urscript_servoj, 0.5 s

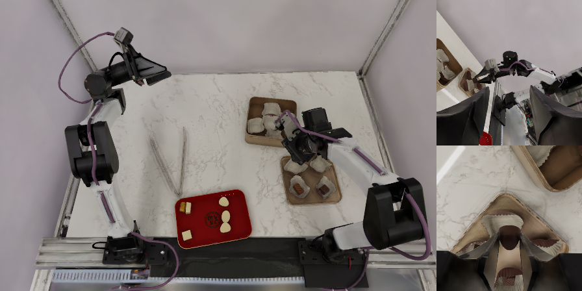R joints 13 82 53 -34 -10 -30, 302 -219 89, 41 29 -87, 70 -71 10, 25. L joints 8 119 88 83 78 -113, 443 194 353, 26 -95 18, -50 3 87, 51. Camera -160 11 969, 49 3 -87, 1 -100 -3
servoj([0.2257, 1.4262, 0.9253, -0.5850, -0.1699, -0.5257]) # right
rq_move(181) # right
servoj([0.1364, 2.0814, 1.5420, 1.4565, 1.3602, -1.9802]) # left
rq_move(105) # left

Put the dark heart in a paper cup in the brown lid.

servoj([0.2244, 1.5554, 0.9328, -0.5861, -0.1609, -0.5196]) # right
rq_move(200) # right
rq_move(102) # left
